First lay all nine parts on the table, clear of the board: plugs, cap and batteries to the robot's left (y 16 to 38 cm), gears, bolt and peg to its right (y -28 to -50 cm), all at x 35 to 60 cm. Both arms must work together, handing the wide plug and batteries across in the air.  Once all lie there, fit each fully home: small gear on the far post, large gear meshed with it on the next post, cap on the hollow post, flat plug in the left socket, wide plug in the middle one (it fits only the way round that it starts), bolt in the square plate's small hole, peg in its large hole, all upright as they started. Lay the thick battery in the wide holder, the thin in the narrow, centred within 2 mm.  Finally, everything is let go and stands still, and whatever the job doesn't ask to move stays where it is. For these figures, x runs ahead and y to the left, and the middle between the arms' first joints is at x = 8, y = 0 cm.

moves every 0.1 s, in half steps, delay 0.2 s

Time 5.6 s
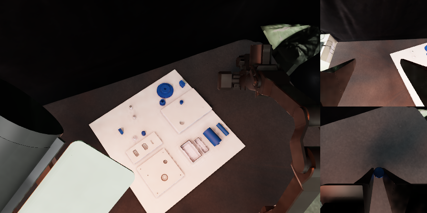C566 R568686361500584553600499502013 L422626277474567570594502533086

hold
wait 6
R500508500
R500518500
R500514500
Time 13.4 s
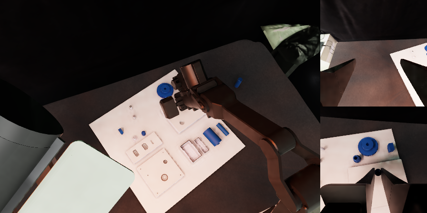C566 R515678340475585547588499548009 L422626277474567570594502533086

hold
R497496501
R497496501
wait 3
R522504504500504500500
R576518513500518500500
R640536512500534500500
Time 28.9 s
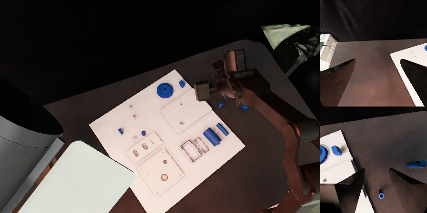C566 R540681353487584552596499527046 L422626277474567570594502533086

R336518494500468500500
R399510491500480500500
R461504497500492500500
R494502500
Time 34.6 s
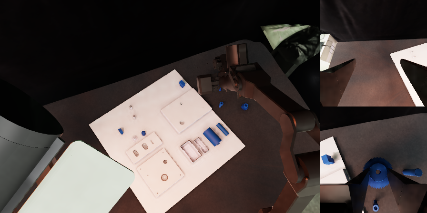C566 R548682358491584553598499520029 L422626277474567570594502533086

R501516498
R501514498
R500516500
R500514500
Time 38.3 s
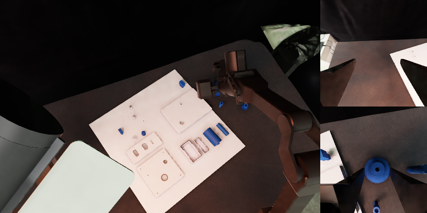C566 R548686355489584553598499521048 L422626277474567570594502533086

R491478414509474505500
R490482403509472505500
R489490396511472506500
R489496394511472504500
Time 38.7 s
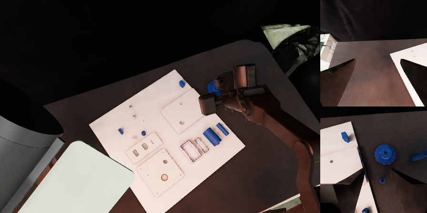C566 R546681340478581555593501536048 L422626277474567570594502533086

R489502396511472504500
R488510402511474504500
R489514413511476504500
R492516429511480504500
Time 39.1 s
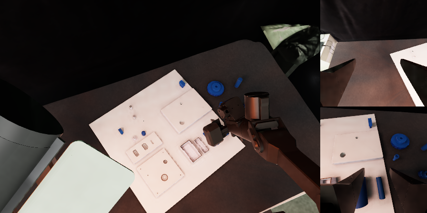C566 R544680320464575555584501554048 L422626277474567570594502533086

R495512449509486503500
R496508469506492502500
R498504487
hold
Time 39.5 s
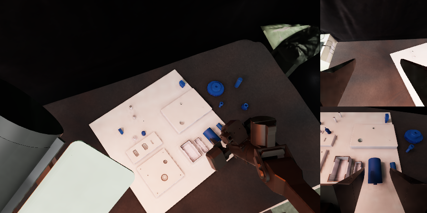C566 R543682307455570555577499563048 L422626277474567570594502533086

hold
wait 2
R500510500
R500518500
R500514500
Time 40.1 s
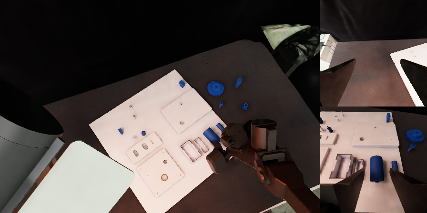C566 R542683306455570556577499564048 L422626277474567570594502533086

R500514500499498497500
R500516500
R501516498
R502514501
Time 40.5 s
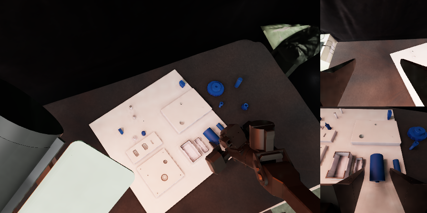C566 R542686306455570555576498565048 L422626277474567570594502533086

R502514501
R500514500
R500512500
R500508500
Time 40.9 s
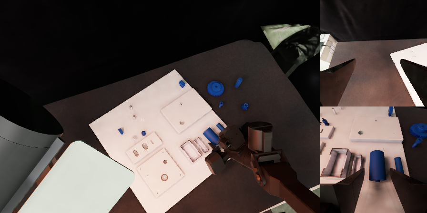C566 R542688306455570555576498565048 L422626277474567570594502533086

R501508498
R502508501
R500508500
R500504500
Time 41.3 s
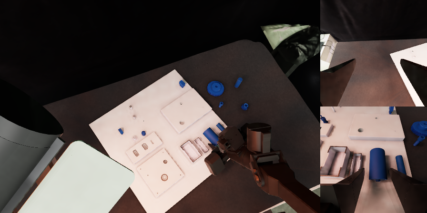C566 R542690306455570555576498565048 L422626277474567570594502533086

hold
R502500501500502500475
R500500500500500500475
R500502500500500500486
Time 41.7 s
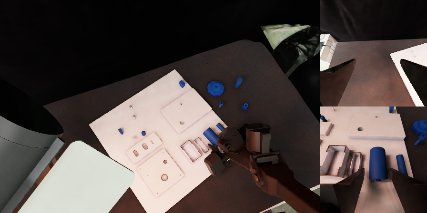C566 R542691306455570555576498565042 L422626277474567570594502533086

R500500500500500500494
R500500500500500500494
R500500500500500500494
R500496500500500500504
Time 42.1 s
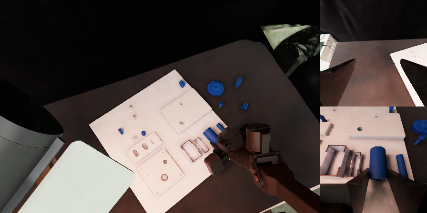C566 R543691306455570555576498565030 L422626277474567570594502533086

R501494503
R500486500
R500480500
R500486500
R500496500
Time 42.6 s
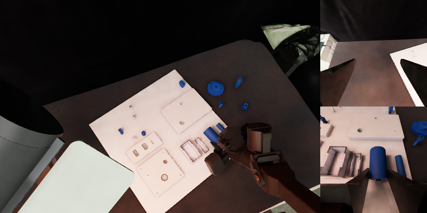C566 R543689306455571555576498565030 L422626277474567570594502533086

hold
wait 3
R494498504
R478492509504494499500
R454484515510490497500
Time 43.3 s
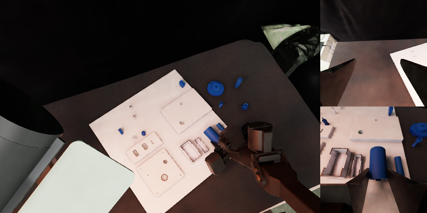C566 R542688306455571555576498565030 L422626277474567570594502533086

R429476519513486498500
R405470521515482499500
R382464515519478500500
R363458502520478503500
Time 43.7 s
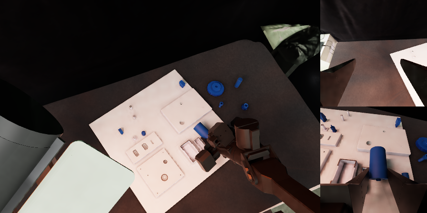C566 R532685309451567556571492570030 L422626277474567570594502533086

R352454487520478509500
R346452468519478513500
R346454449518476515500
R355456435515478516500
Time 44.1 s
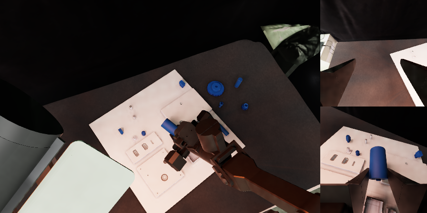C566 R504676308440557556559484579030 L422626277474567570594502533086

R375460429511482517500
R398466434507486515500
R425474443506488513500
R456486463504494508500
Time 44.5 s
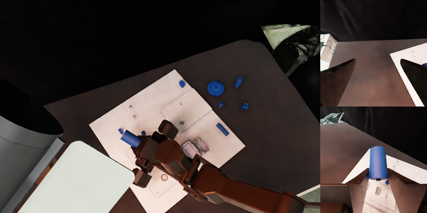C566 R476668296426545551548482586030 L422626277474567570594502533086

R482496485
hold
hold
hold
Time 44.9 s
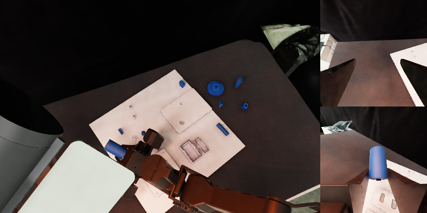C566 R468665290422540549546482587030 L422626277474567570594502533086

hold
L501502503499500497500
L510506508497498490500
L519512518493496483500
L528518523492492476500
L536524530488488468500
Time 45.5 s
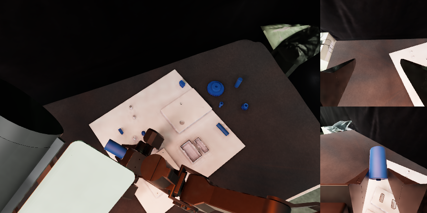C566 R468665290423540549546482587030 L423627278476569569594499534086

L545528533483484464500
L554532534480482461500
L560538534477478462500
L563540531473476463500
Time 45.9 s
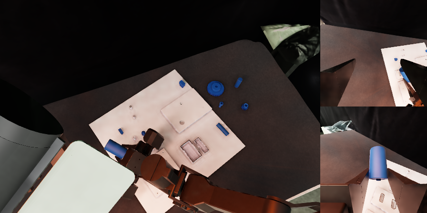C566 R468666290423540549546482587030 L431632283487579559589483543086

L566540528472474465500
L568542522469472468500
L568542518469472474500
L565540513470472478500
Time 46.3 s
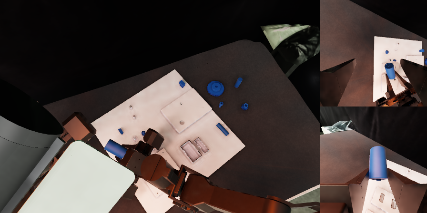C566 R468666290423540549546482587030 L444640289499591542574473562086

L559538508470474483500
L553534506473476486500
L544528503478480490500
L532520501485484495500
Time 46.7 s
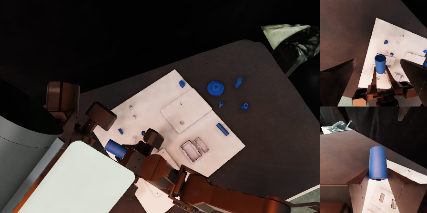C566 R468666290423540549546483587030 L456648291505597522557479580086

L520512499491490497500
L506504500
hold
hold
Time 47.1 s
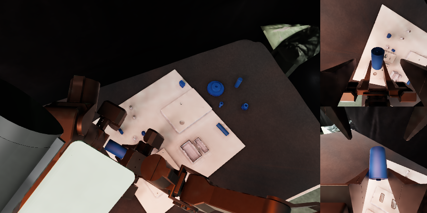C566 R468666290423540549546483587030 L462652291507599513548485586086

hold
hold
L502510501502502501463
L504522501502500501463
L504526501499500502476
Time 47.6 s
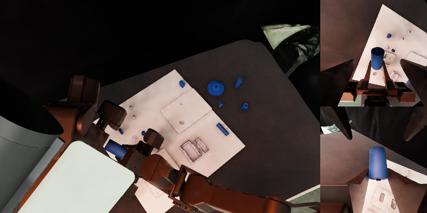C566 R468666290423540549546483587030 L462652292507599513548485587080

L506524502
L506524502500500500509
L506524502
L504516501
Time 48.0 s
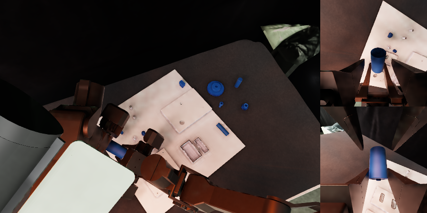C566 R468666290423540549546483587030 L463657292507599513549486586049

L502510501
L501508503
L501512503
L502514501
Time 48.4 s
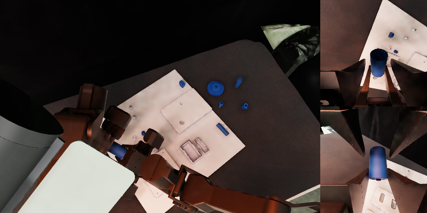C566 R468666290423540549546483587030 L464660292507599513549485586048

L500508500
hold
L497500501502500501475
L498500499502498501475
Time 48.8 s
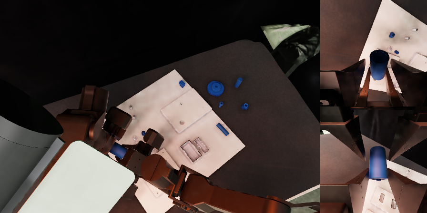C566 R468666290423540549546483587030 L464662292507599513549485586048

L500500500500498500487
L500500500500500500494
L499498502500500500494
L500500500500500500494
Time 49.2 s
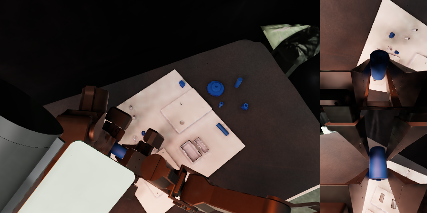C566 R468666290423540549546483587030 L464662292507599513549485586030

L500500500500500500504
hold
R500498500500498500518
R500500500500498500518
R500500500500500500512
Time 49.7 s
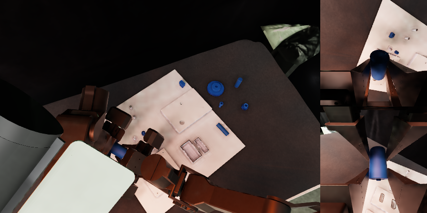C566 R468666290423540549546483587032 L464662292507599513548485586030

hold
hold
hold
hold
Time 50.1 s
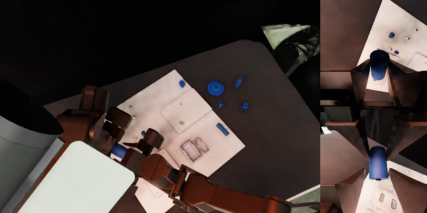C566 R468666290422540549546483587045 L464662292507599513548485586030

hold
R504498499
R508496495
R511494493
R508496495
R506498496
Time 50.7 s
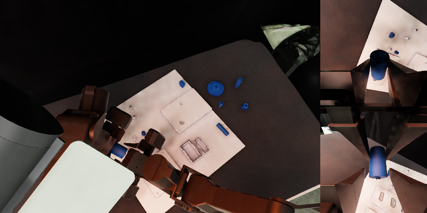C566 R470665289422540549546483587045 L464662292507599513548485586030

R505498498500500500485 L498496499
R505498498500500500485 L498494499
R503494497500500500494 L497492501
R503496497 L496492501
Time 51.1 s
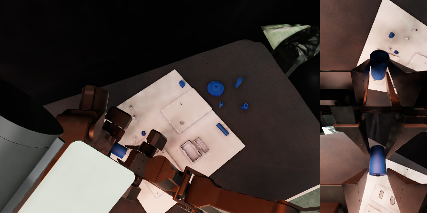C566 R471664289422540549546483587034 L464661292507599513548485586030

R504496495 L496492501
R503498497 L496492501
R506500496 L493494502
R506500496 L492492504
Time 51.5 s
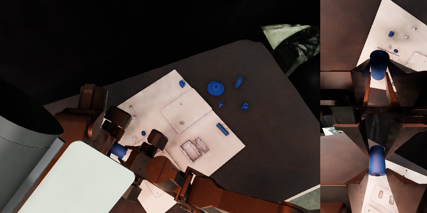C566 R471663288422539549546483587032 L464660292508599513549485586030

R506502496 L492490504
R508504496 L489490502
R508502496 L488490504
R506504496 L493494502
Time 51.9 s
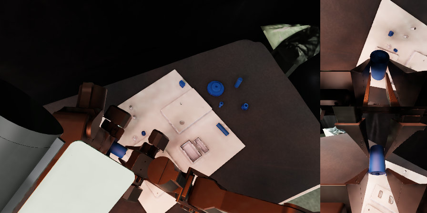C566 R472662288422539549546483587032 L464659292508599512549485586030

L495496502
hold
hold
hold
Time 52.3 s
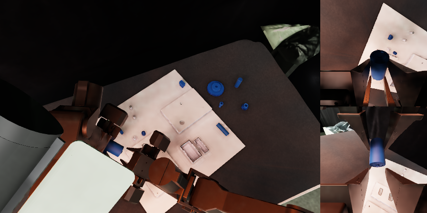C566 R473662287422540548545482587030 L462657293506599514548485586030

hold
L490508498
L455522495494500500500
L411542487485498501500
L372560471479498499500
L350572450474498495500
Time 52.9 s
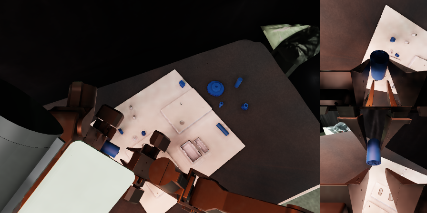C566 R473662287422540549545483587030 L456660292506599511548487587030

L343578429474498489500
L348576409476496483500
L361572395480496480500
L385562395485496477500
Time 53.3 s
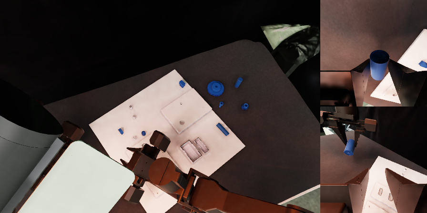C566 R473662287422540549546482587030 L427674281512599495546499589030

L414554403489496477500
L441538421494496481500
L467522450498498489500
L488508481
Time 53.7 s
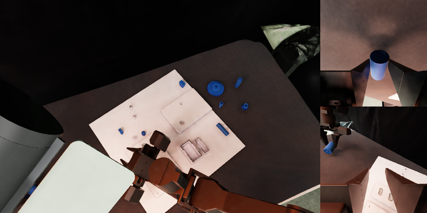C566 R473662287422540549546483587030 L405686262527595486543501590030

hold
hold
hold
hold
